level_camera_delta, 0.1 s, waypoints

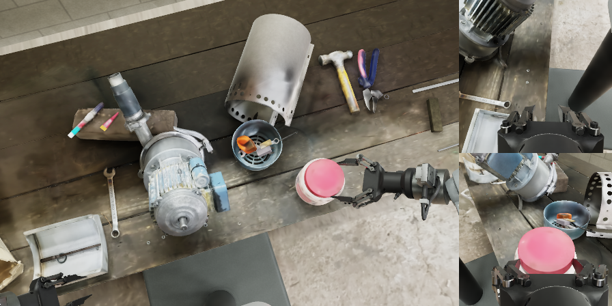R 267 937 180, -75 64 16, 20 0 98, 86. L -320 877 -72, 46 87 18, 37 0 -93, 40. Camera 1073, 0 97 26, 100 0 0

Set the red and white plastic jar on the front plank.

R510514496500500500460 L500500500500500500501
